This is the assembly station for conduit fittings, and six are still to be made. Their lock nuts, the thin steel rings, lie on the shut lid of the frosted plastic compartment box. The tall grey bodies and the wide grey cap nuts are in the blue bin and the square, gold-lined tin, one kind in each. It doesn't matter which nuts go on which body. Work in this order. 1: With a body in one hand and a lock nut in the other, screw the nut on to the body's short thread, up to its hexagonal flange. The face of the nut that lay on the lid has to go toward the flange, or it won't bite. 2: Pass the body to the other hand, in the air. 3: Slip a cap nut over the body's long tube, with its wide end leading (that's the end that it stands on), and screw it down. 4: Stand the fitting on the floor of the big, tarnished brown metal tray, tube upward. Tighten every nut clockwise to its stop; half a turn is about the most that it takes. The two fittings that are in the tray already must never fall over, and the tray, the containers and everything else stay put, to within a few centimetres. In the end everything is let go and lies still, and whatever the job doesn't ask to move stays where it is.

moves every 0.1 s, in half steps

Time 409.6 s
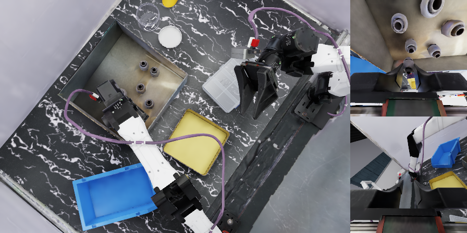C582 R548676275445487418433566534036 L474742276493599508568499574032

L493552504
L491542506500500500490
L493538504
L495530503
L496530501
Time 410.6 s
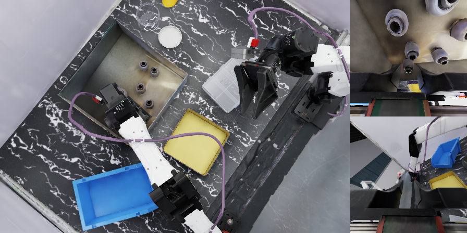C582 R548677275445487418433566534036 L474748276494600507567499574046

L509464484490500494500
L508438482490500494500
L497422497498500498500
L488422509501500504500
L487430507509500514500
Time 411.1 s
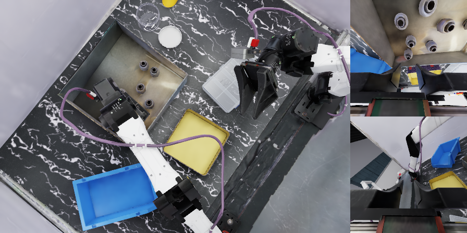C582 R548677275445487418433566534036 L473732277491599511567498574046

L490440502516500523500
L507442478522500532500
L509406477537500547500
L512380479555498559500
L512370483564498565500
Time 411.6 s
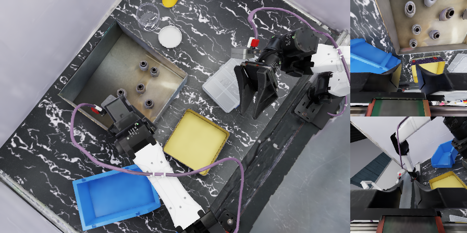C582 R548677275445487418433566534036 L478721265476595520567501575046

L528404471556500555500
L542438458545502543500
L522468481529500528500
L503486505519500518500
L485490532513500511500
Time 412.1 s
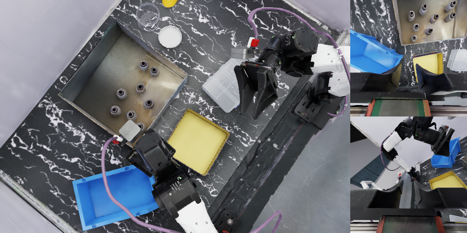C582 R548677275445487418433566534036 L486710255458582539567499574046

L485504532506500507500
L490508527
L493510524
L495508522
L495504513
